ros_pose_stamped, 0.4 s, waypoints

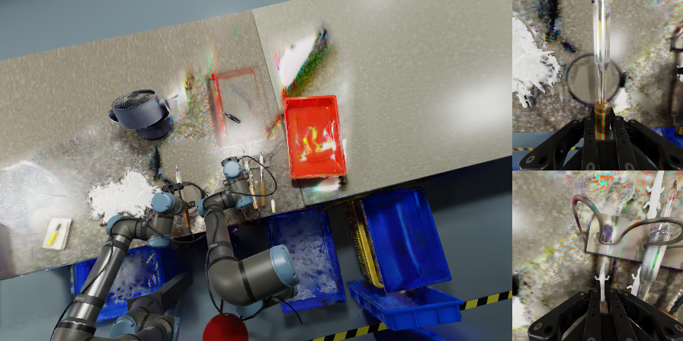R 522 -300 15, -1 0 -100, 9 -100 0, 11. L 441 -39 113, 0 0 -100, -2 -100 0, 29. Camera 320 -351 1340, 18 -4 -98, -22 -98 0
right_pose: {position: {x: 0.5220, y: -0.3000, z: 0.0148}, orientation: {x: 0.999, y: 0.046, z: -0.004, w: 0.000}}
right_gripper: {position: 0.0108}
left_pose: {position: {x: 0.4412, y: -0.0391, z: 0.1126}, orientation: {x: -1.000, y: 0.008, z: 0.000, w: 0.000}}
left_gripper: {position: 0.0287}

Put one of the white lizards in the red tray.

right_pose: {position: {x: 0.4746, y: -0.3172, z: 0.0963}, orientation: {x: 0.999, y: 0.046, z: -0.003, w: 0.000}}
right_gripper: {position: 0.0000}
left_pose: {position: {x: 0.4411, y: -0.0391, z: 0.1125}, orientation: {x: -1.000, y: 0.008, z: 0.001, w: 0.001}}
left_gripper: {position: 0.0002}
